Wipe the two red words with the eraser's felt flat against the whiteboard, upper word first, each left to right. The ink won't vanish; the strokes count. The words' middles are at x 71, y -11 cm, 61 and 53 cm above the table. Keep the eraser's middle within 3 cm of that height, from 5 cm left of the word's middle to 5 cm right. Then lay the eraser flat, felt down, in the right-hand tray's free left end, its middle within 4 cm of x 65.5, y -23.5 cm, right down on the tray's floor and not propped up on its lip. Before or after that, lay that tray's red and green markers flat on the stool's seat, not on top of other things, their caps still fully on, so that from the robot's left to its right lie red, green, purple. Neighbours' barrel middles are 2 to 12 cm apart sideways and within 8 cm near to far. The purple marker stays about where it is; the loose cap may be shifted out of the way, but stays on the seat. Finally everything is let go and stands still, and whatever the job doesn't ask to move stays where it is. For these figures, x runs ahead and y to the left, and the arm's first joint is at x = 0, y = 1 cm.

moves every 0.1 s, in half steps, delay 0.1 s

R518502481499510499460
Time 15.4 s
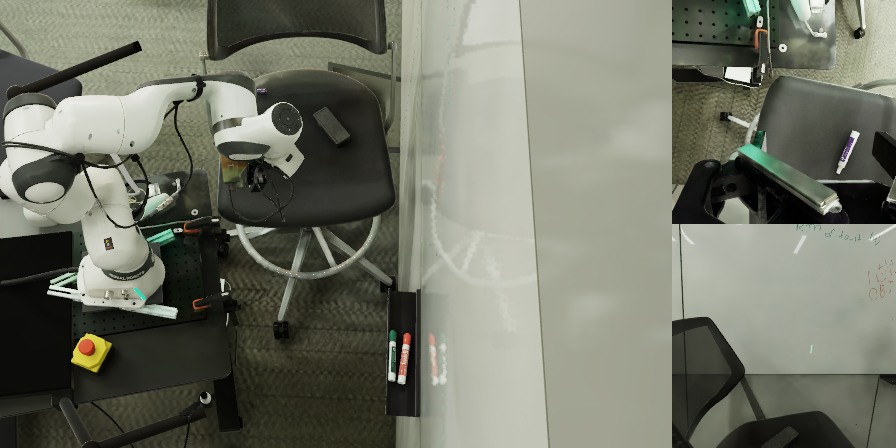C564 R437929501466592521487473595085e351828455

R534504463497520497460
R562508432493538496460
R582512407491552495460
R596514392488560495460
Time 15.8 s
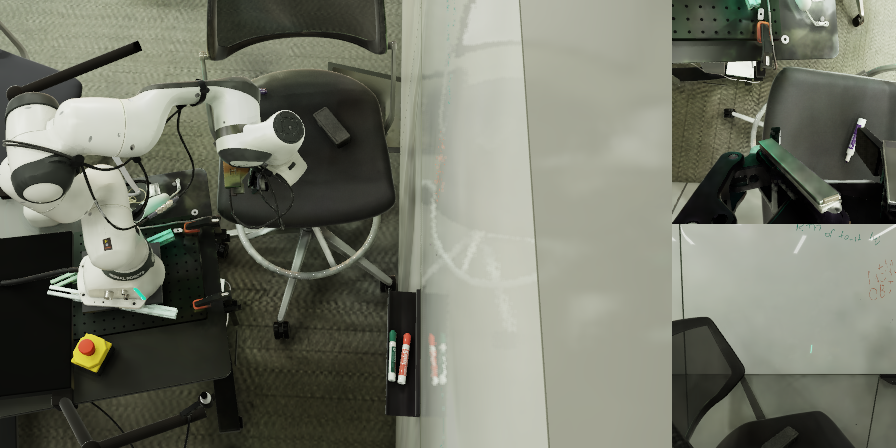C564 R444930494471593524499474597053e352828455

R601514387488564495460
R604512386488566495460
R605512388486566495467
R605512388486566495476
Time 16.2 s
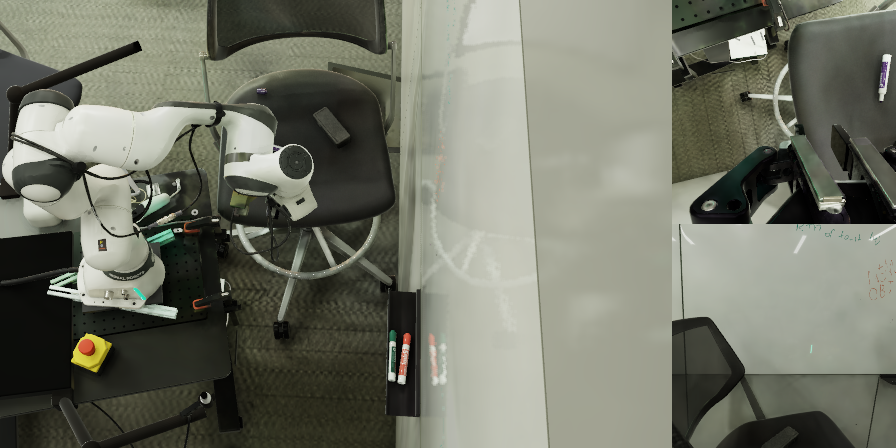C564 R458932477483595528530478593015e356828455

R607512389487566496485
R605514388487566496495
R607514386487566496500
R607514386487564496500
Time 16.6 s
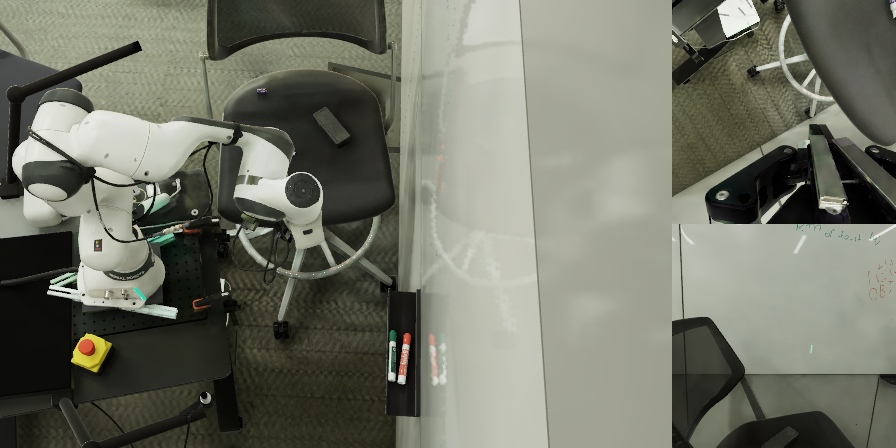C564 R471934463495596527554480582000e363827456

R608514385487564496500
R608514385489566498500
R607516383489566498500
R608516382489566498500
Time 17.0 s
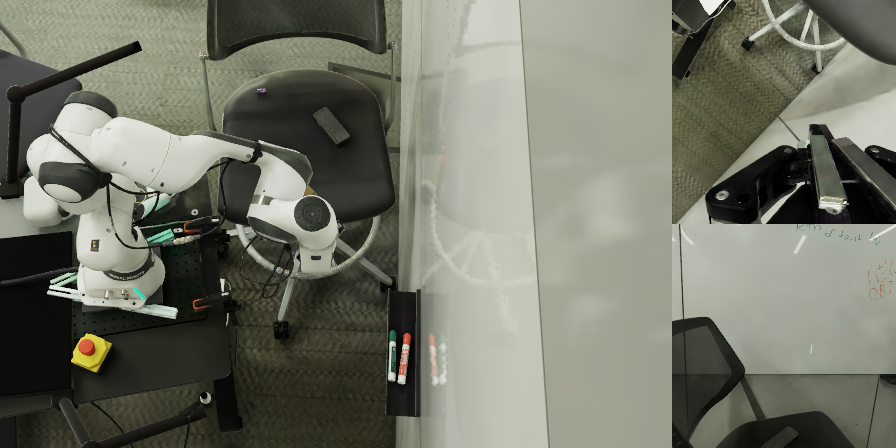C564 R488936444507597521579482558000e374828454

R608516382489566498500
R611516382487566496500
R611516382487566496500
R611516382488566495500
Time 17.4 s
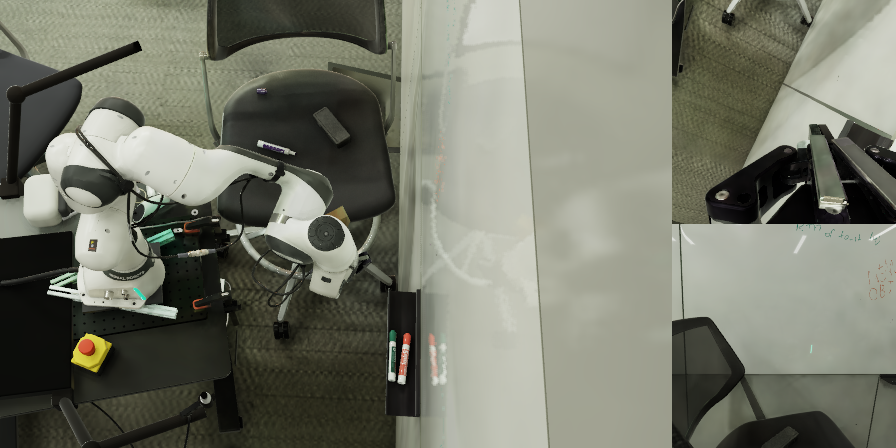C564 R502938427516598512593481530000e385831452

R611518382490566496500
R601516392490558496500
R591514404491552498500
R565510435493536499500
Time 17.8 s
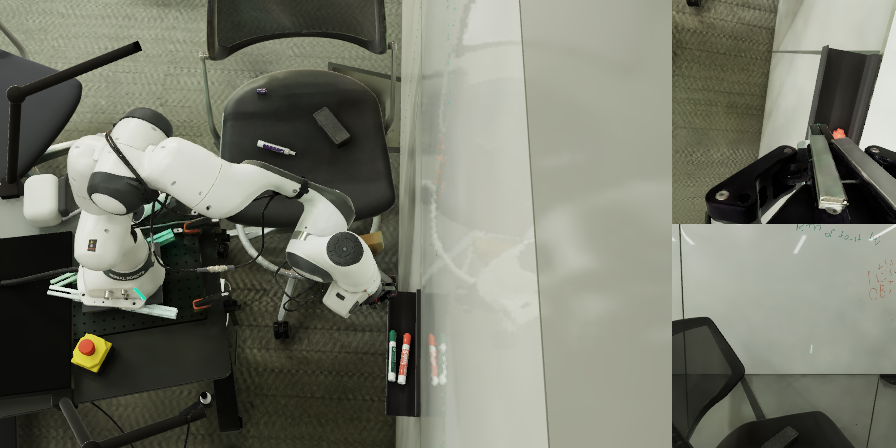C564 R516940412521598503598479503000e396835450

R541506461494522500500
R522500479497512500500
R511496488497506500500
R507494490
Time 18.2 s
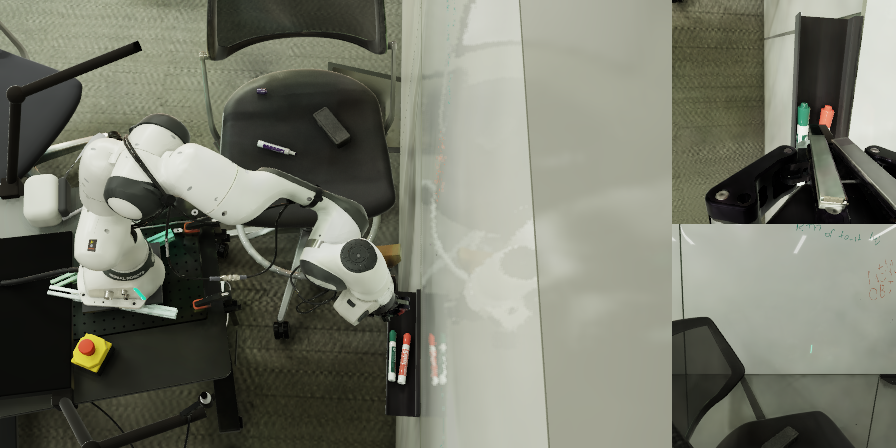C564 R520942408521598500598479496000e402838449

R502496491
R503498494
R501500496
hold
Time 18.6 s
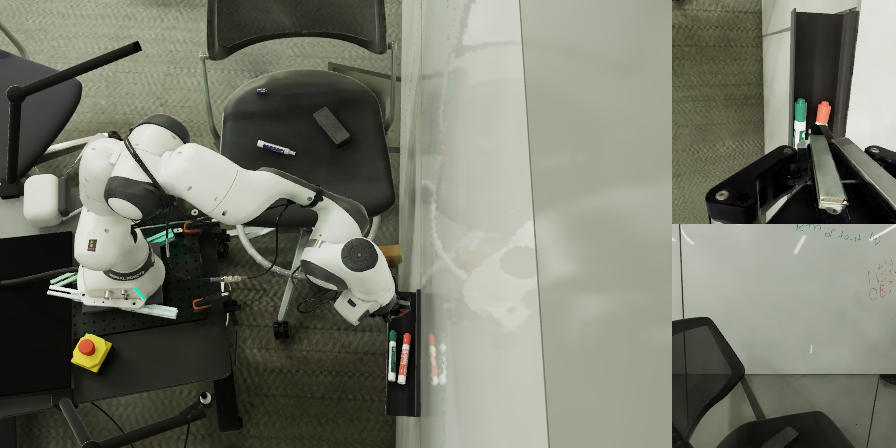C564 R521941407521598499598479494000e402838449

hold
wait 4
R505520510
R511540515
R520566526
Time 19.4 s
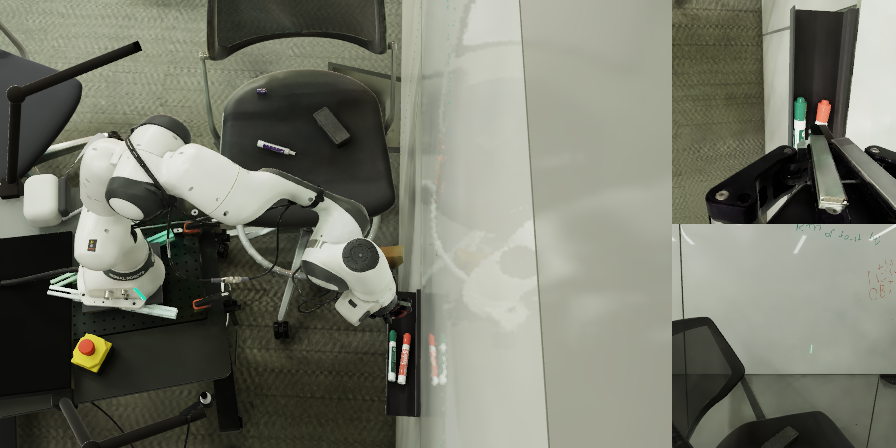C564 R521942407520598499598480494000e404839449

R530582533
R530572530
R531576531
R532576530
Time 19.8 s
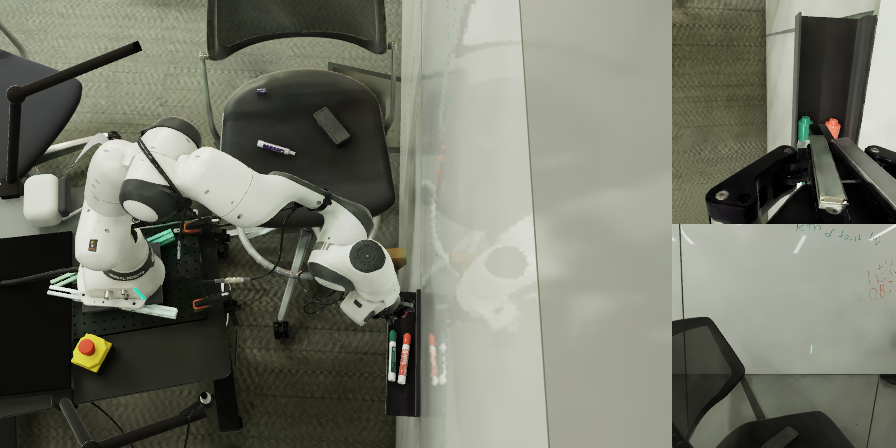C564 R523954411519598497598481495000e409842450

R527554524504502496500
R523548519504502496500
R520542513504502496500
R517538511504502496500
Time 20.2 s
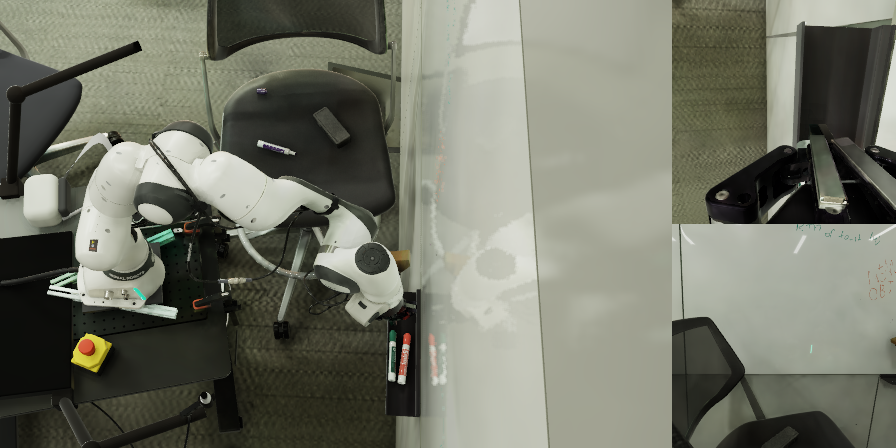C564 R526962413518598497598482495000e414845450

R513538509504502496500
R513526509503502494500
R512516508503502494500
R506506497504500496500
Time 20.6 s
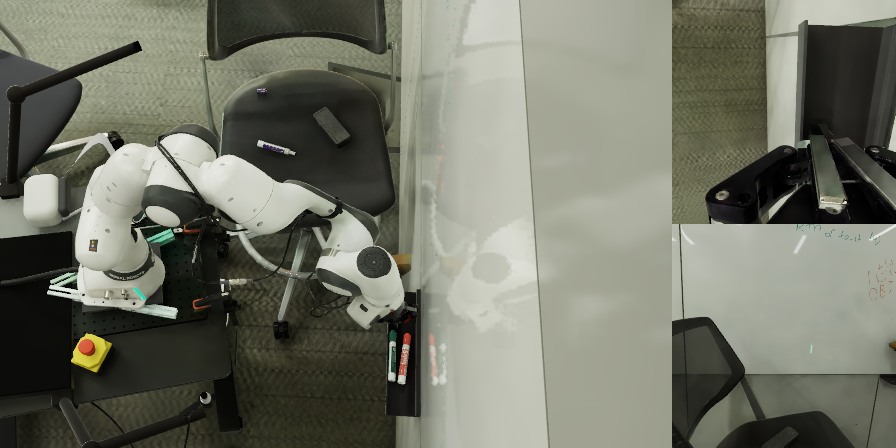C564 R526967413518598497598481494000e416847450

R501502487504500496500
R499502472504500496500
R498502460504500496500
R499504450504498496500
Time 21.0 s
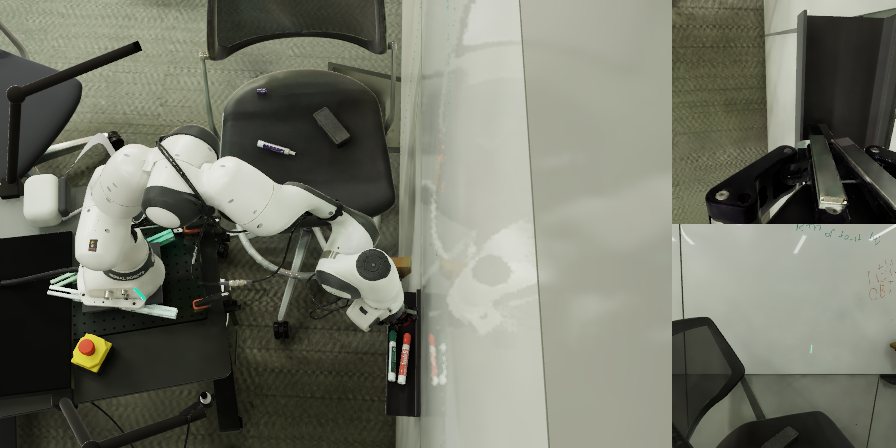C564 R526967410519598497598481493000e416848449

R499504448504496496500
R500504446504496496500
R499504448504496498500
R499502448504496498500
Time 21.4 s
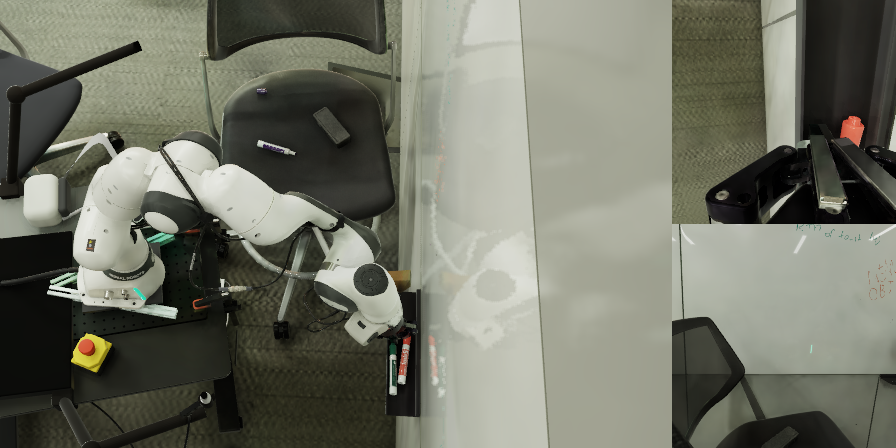C564 R526967401520598496598480492000e417849446

R498504449504496498500
R498504452506494500500
R496504451506494500500
R496504451506494500500
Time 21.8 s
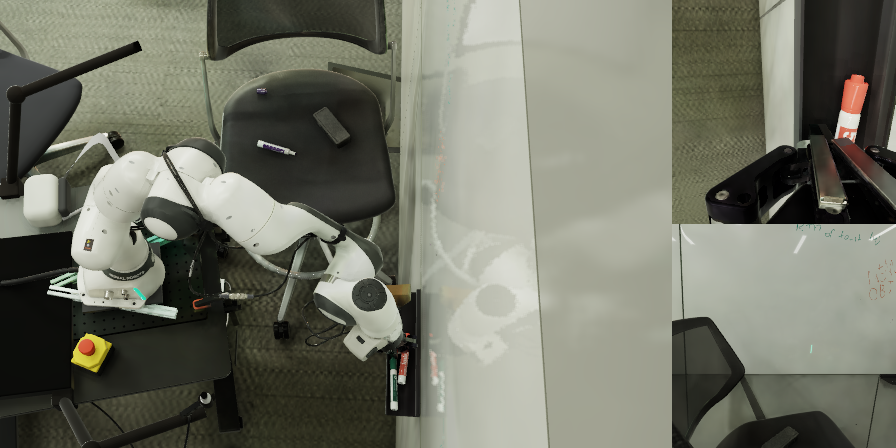C564 R525967393520598496598479492000e417850443

R498504449506496500500
R498504452506496500500
R499504453506494500500
R500506470506494500500
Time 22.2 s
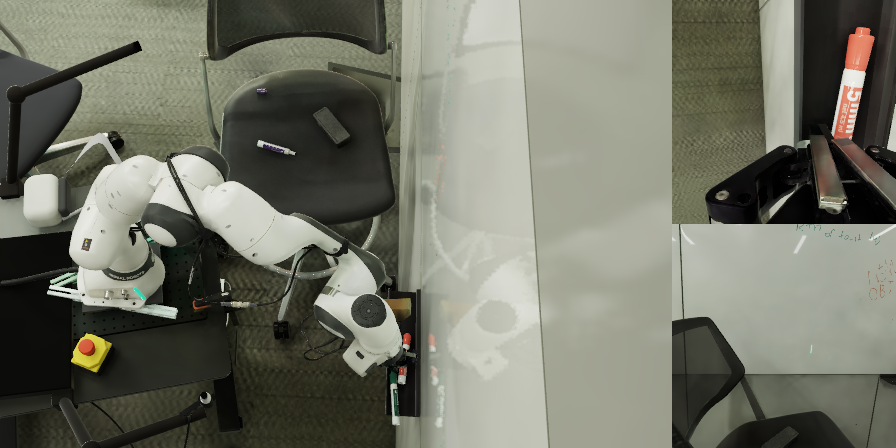C564 R524967384520598496598479492000e418852440

R501504487506494500500
R497482503506494500500
R492460512506496500500
R482426499506496500500
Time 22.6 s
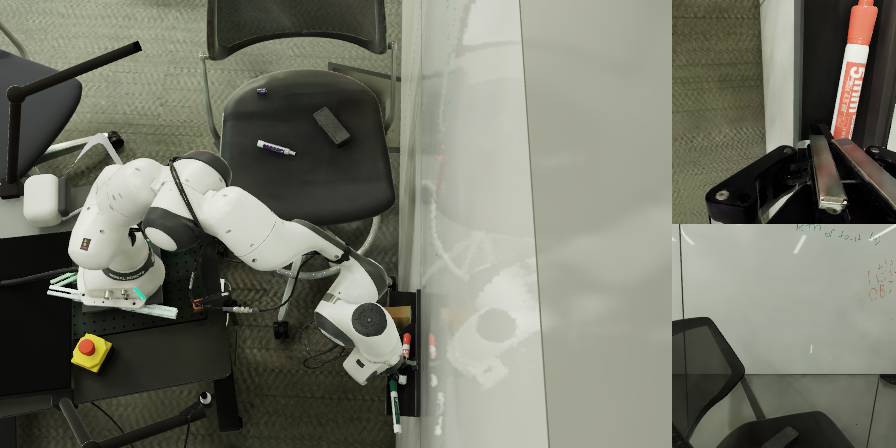C564 R525966381520598496598480492000e418852439

R471400487506496500500
R469406460506496500514
R468426441504494498511
R470454429504494498507
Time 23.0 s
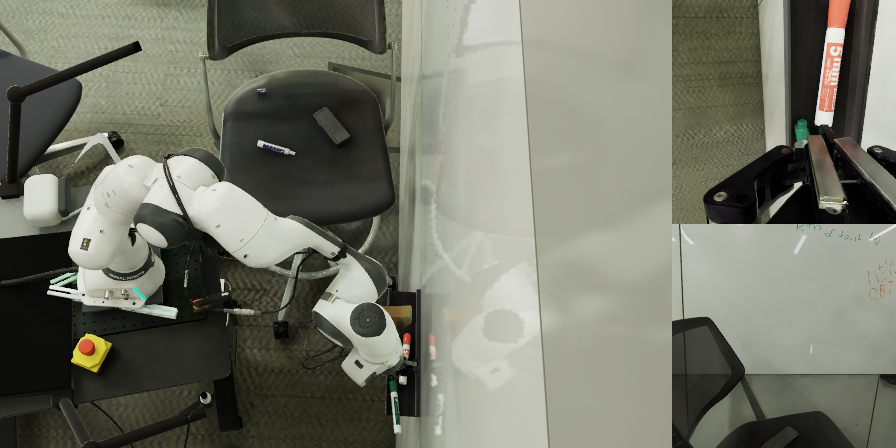C564 R523955377521598496597479491008e416850438

R477482425504494498516
R486498430504494498516
R494506438506494497517
R502510448506494497509
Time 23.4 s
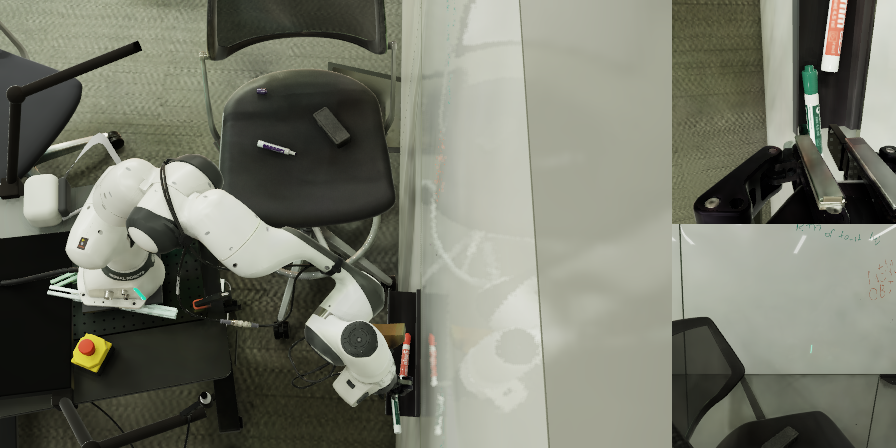C564 R519951363521598495597479491028e414850434

R506508467507494498500
R507506474506492497511
R508502480506492497511
R506502481506494497508
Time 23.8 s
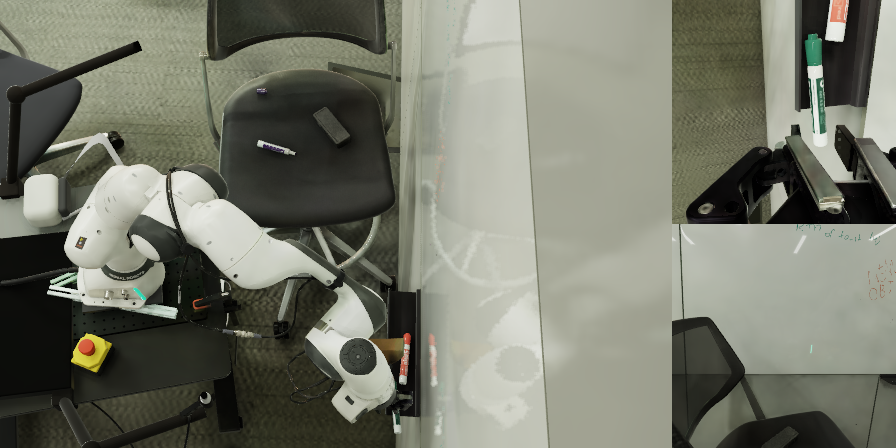C564 R519952357521598496597479492039e416853431

R503502481506494497500
R502502483506494497500
R504502484506494497500
R502502486506494497500
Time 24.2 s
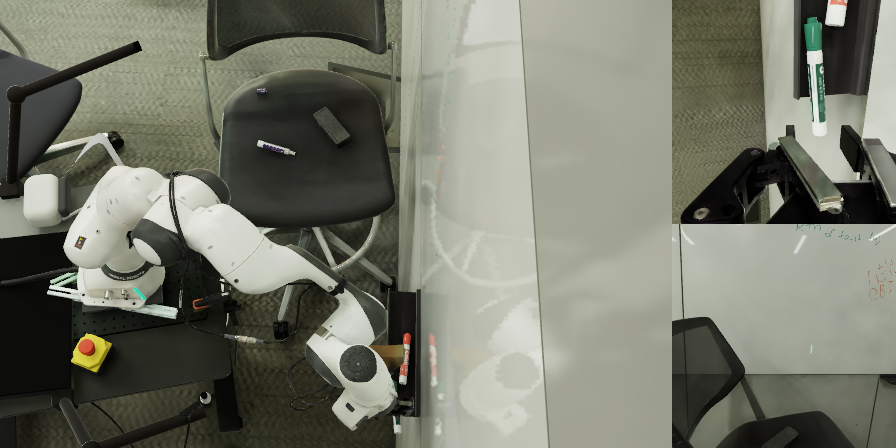C564 R519952354521598495597479492039e416854430

R502500489506494497500
R503500494506494497500
R503500500507494498500
R504500504507494498500
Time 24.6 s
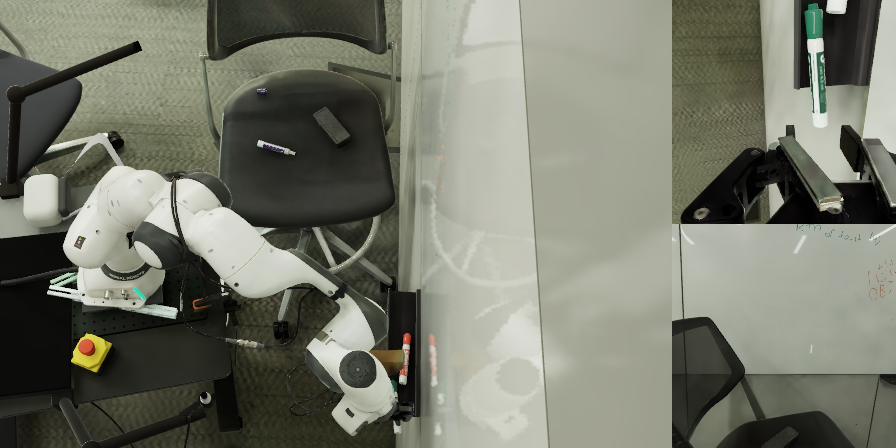C564 R519953352521598495597479492039e417855429

R503500506506494497500
R503500506507494495500
R503500506507494495500
R502500504506496497500
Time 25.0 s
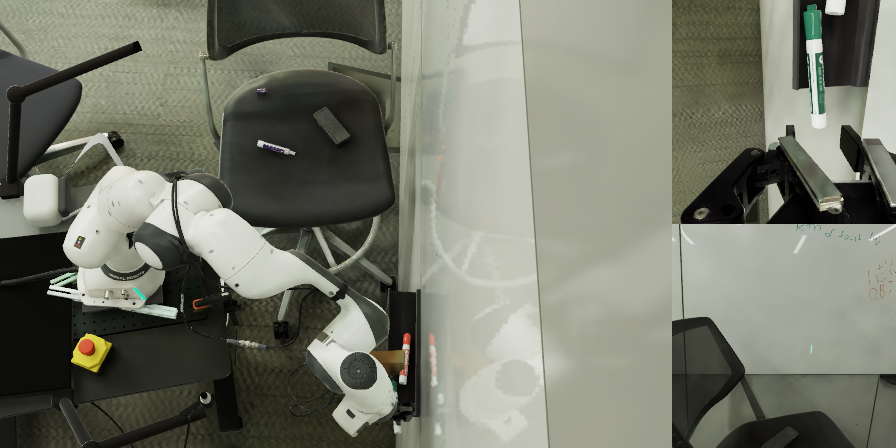C564 R519953352521598497597478493039e417856429

hold
hold
R502500504
hold
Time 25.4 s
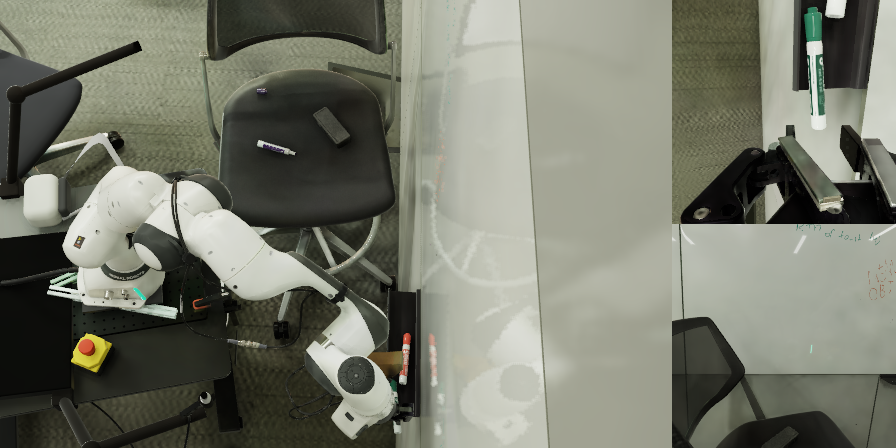C564 R519953352522597499597478494039e417856428

hold
hold
hold
R507514498500494497500
R515530498500488492500
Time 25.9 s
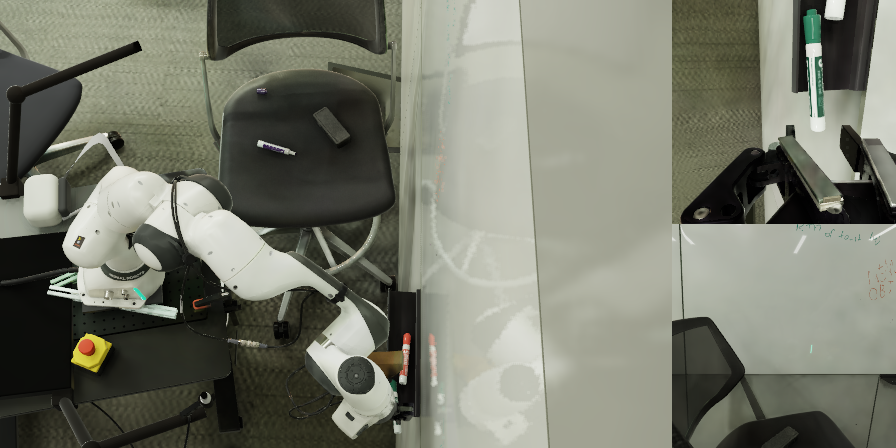C564 R519953352523597499597477494039e417856428

R521544495500484489500
R526550489497484486500
R526546486495486487500
R524540489495490490500
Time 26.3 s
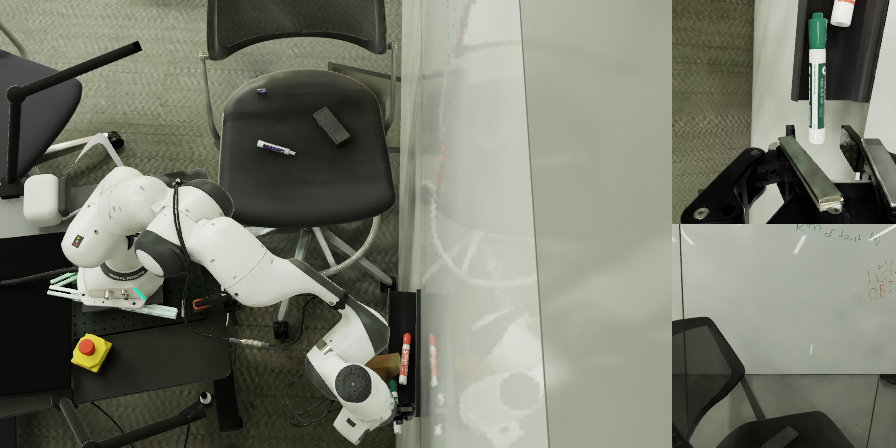C564 R521958353526596503596474501039e418858426

R521532492494494492500
R518524492495498493500
R517518494495498493500
R514518494496500496500
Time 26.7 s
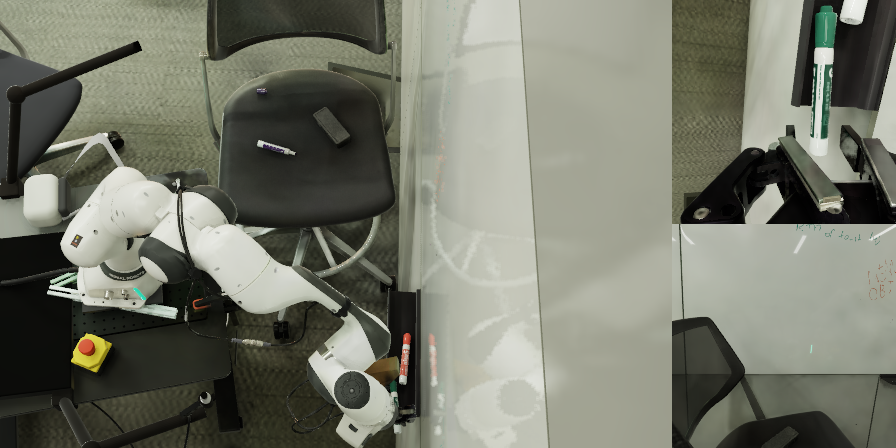C564 R523963353529596504596471505039e419861424

R512518492496500496500
R512518492496502496500
R512518492496502496500
R510512493494502497500
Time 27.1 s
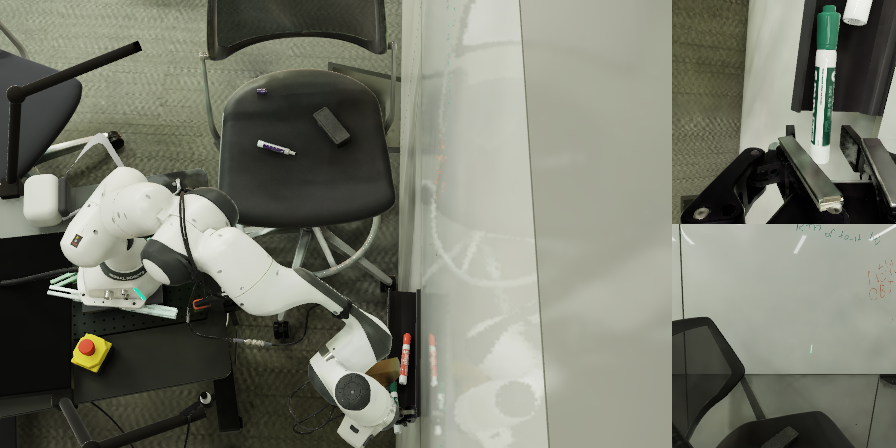C564 R524966353529596504595471505039e420862423

R510508493494500497500
R508504491494500497461
R508502491494500497461
R508500491494502497465
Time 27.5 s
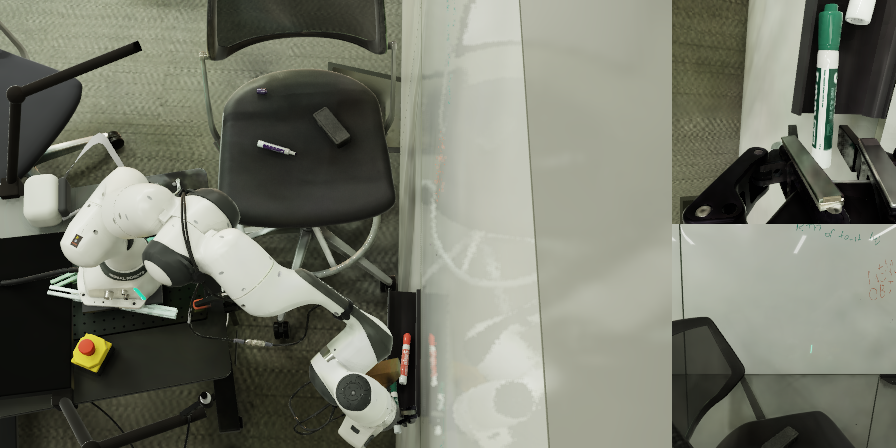C564 R524967353529596504595471505031e420863423

R507502493494502497475
R505502494494502497483
R503502497496500499483
R500504500497500500483
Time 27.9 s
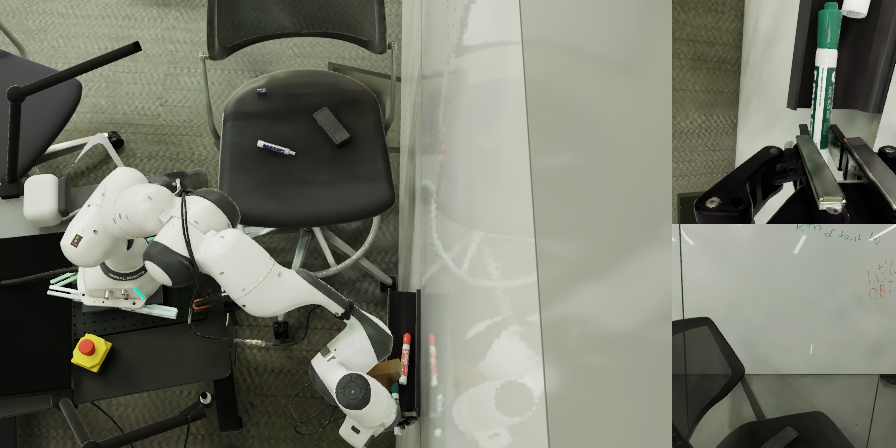C564 R525967352531595502595469505017e420863423

R496504502
R496504502
R494504503
R493504502
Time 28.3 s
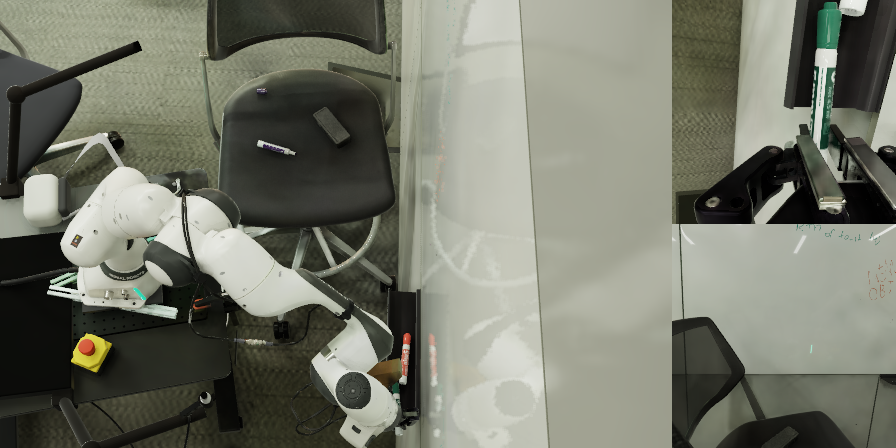C564 R526967352531595502595469506017e421863423

R493504502
R493504502
R493504502
R493504502
R493504502
R493504502
R493504502
R493502502
R493502502
R493502502
R493502502
R494502500
R496502502
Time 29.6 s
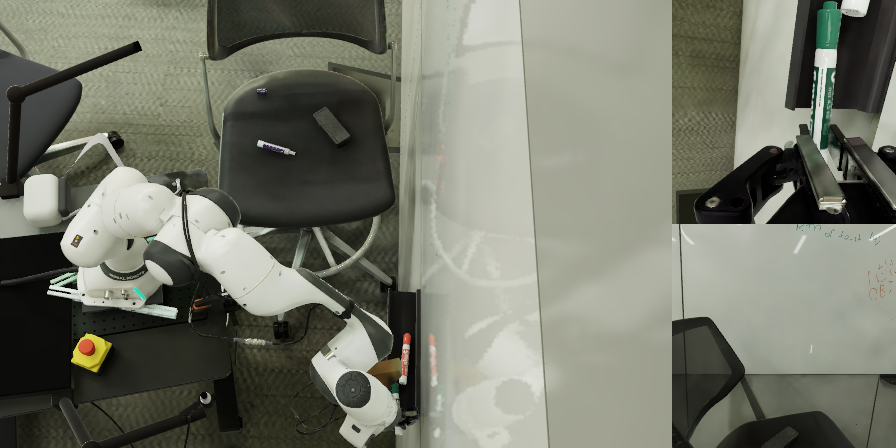C564 R525967352531595501595469506017e420863424

R496502502
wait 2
R496474502
R493448502
R478408512
R469368525
R447362560
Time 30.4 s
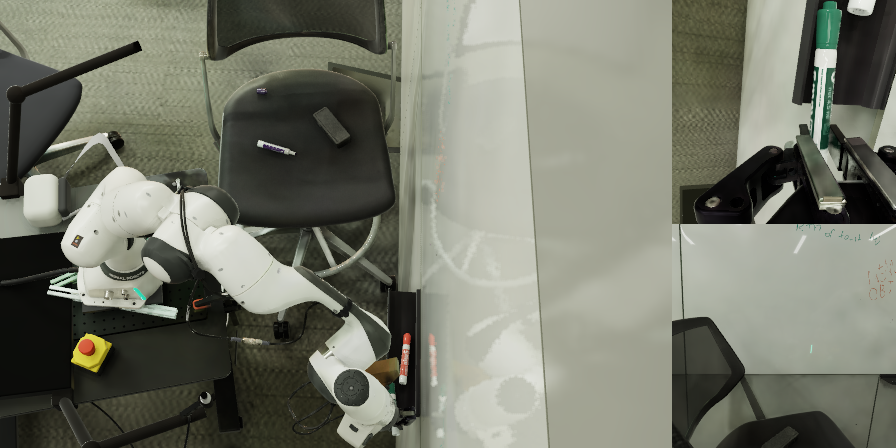C564 R523964352530595500595470507017e419860425

R426372595
R417406630506500500490
R415434650504496501490
R428458659500490500490
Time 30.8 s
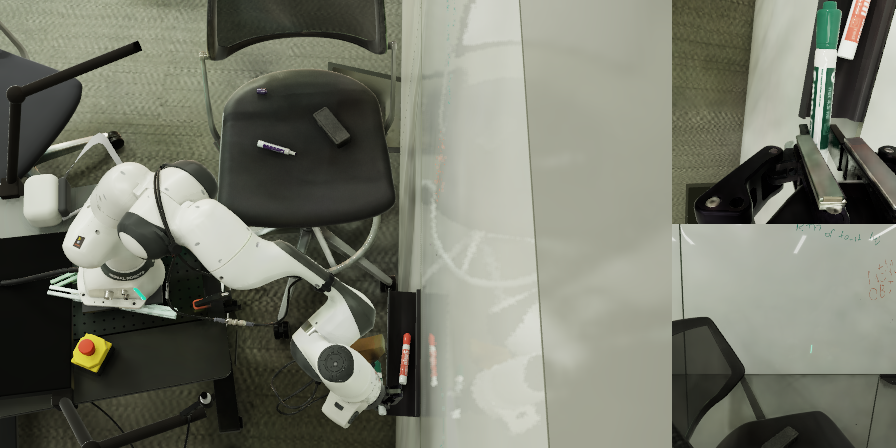C564 R514951363529596502595471509017e409847433

R442474658497486500490
R453482658496484499490
R464486654494482497490
R471484653494482497490
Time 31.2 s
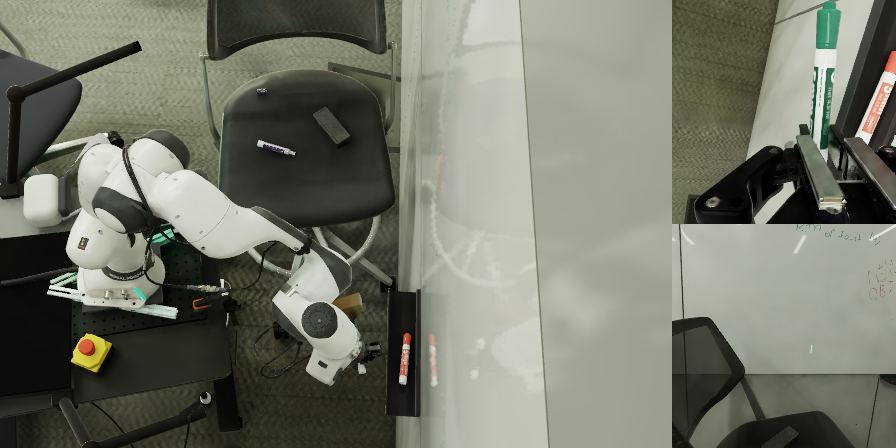C564 R503952390524597505595475520017e398837443

R476484651494480497490
R478482648494480497490
R481480645494480497490
R482480644494480497490
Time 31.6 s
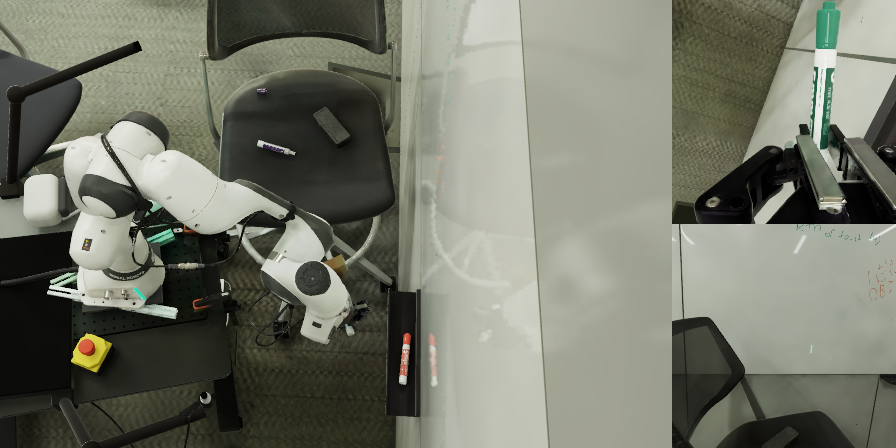C564 R497956414520598506592479533017e390833449

R484480642494480497490
R486480642494480495490
R489482642494482495490
R489482642496482496490
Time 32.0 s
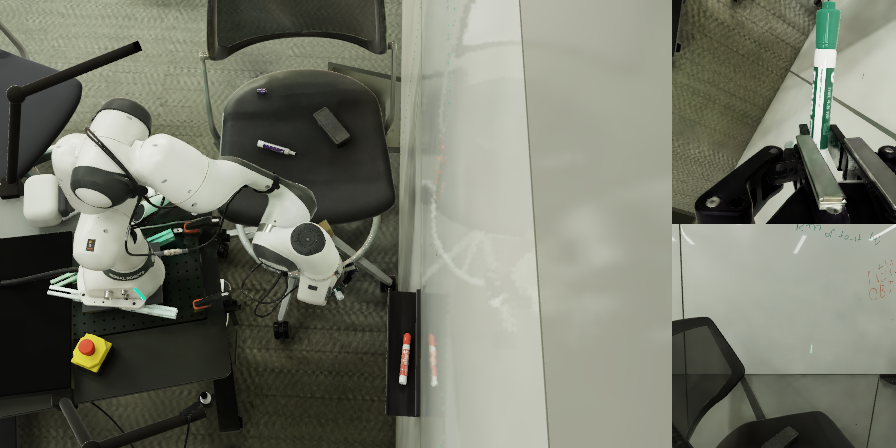C564 R491959434517598507588482545017e385831453

R491482643496482496490
R494482643496480496490
R496482643496480496490
R498484644496480496490
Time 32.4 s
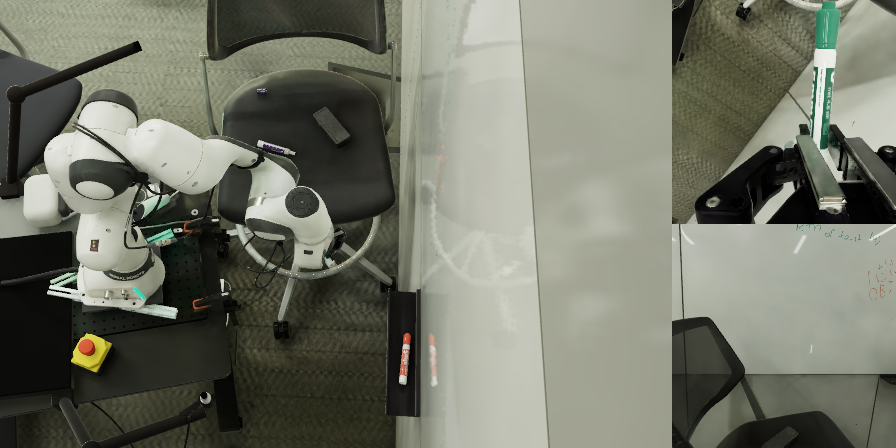C564 R484963459513599507580486558017e382829458

R499484646496482496490
R501486647496482496490
R501486650496482496490
R502488651497482497490
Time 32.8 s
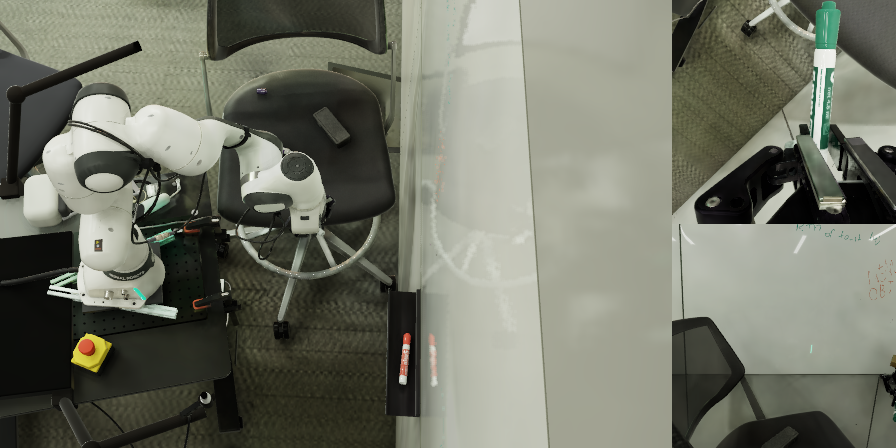C564 R478965481509599505572490569017e381829462

R505492654497482497490
R507498655499480499490
R510500661499480501490
R514500665499482501490
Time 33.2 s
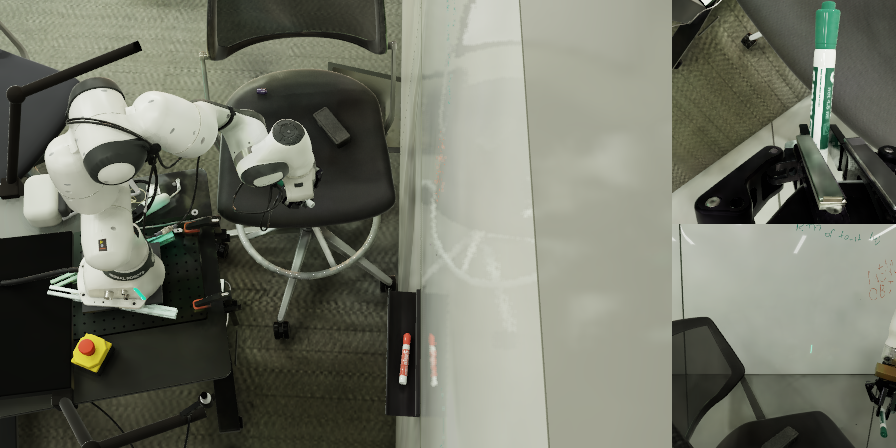C564 R473967499508600504563492578017e382830465

R517500671499482501490
R516502672499482504490
R515502673499482504490
R513502675497482506490
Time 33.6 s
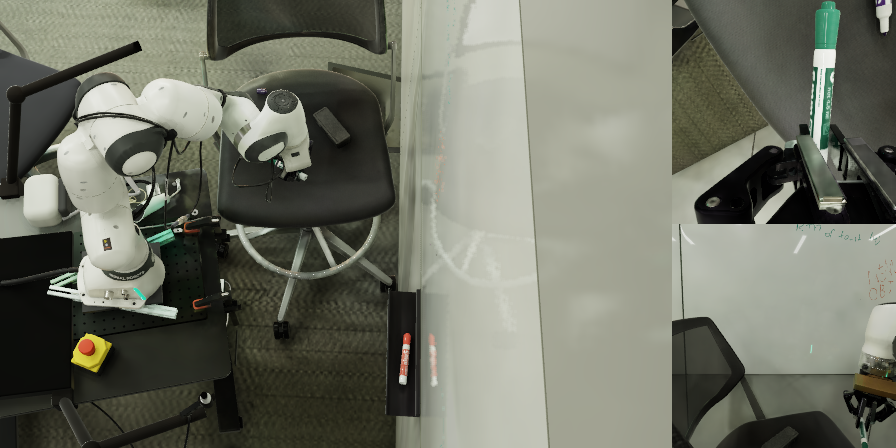C564 R467971524505600502550495587017e389833471

R513502678497482506490
R512504679497482506490
R514506681497484506490
R516528666499486504490
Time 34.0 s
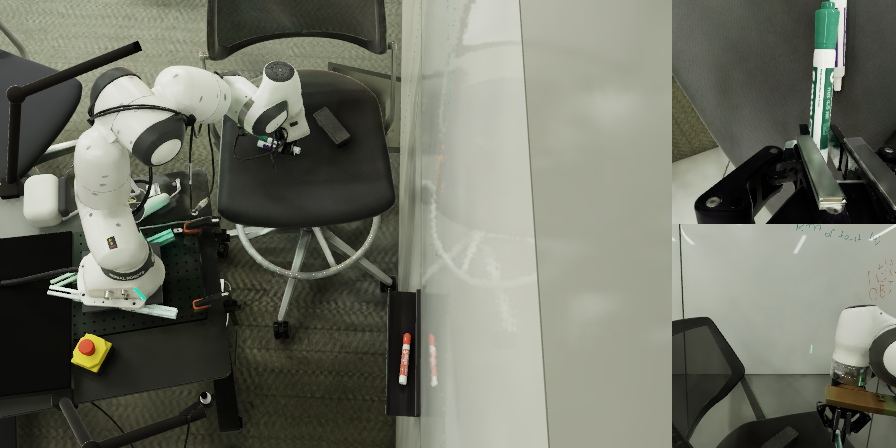C564 R463974543503600501539498592017e395837477

R520550656500488506490
R528576621500494506490
R537596590
R542588560
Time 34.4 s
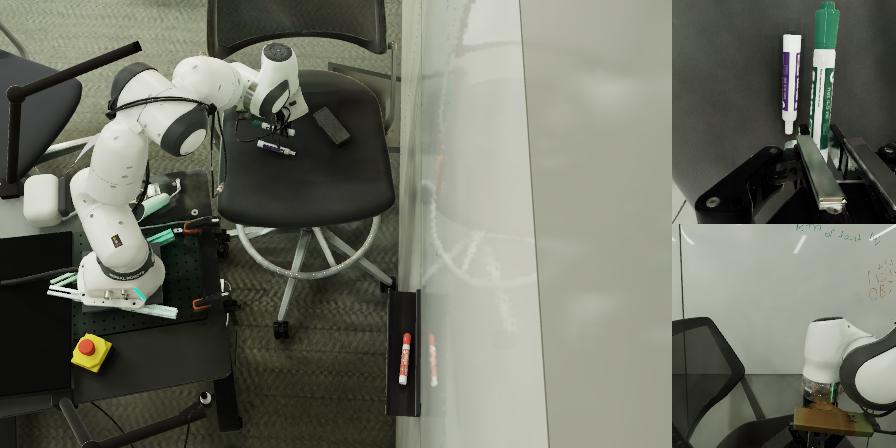C564 R459986561499600498528502596017e405845487

R547574546503508497490
R547548540505508494490
R543528539505510494490
R541512541505510494490
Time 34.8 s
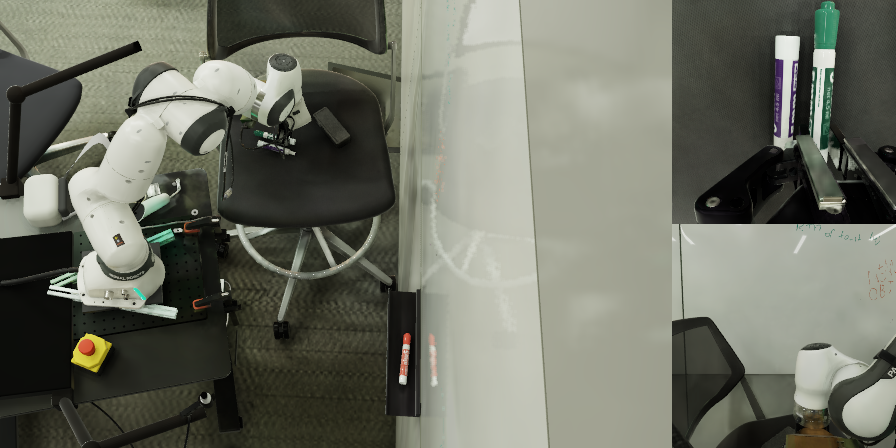C564 R459999562497600497528503596017e412853492

R541506541505510494490
R543498539505510494490
R543496539505510494490
R543496539507510495490
